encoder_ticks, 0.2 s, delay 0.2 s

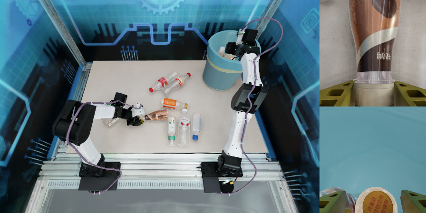R joints -13 143 145 -36 -3 -2, 657 -445 216, 81 -13 -57, -16 -99 -1, 54. L joints -16 101 41 -6 39 54, 284 113 19, 12 -68 -72, -98 -17 0, 36. Camera -116 0 852, 50 0 -86, 0 -100 -1
1902,3681,3698,1633,2017,2020,54,1864,3198,2517,1976,2491,2667,36

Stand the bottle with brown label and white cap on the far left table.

1903,3640,3682,1621,2019,2011,55,1875,3152,2546,1859,2487,2700,0
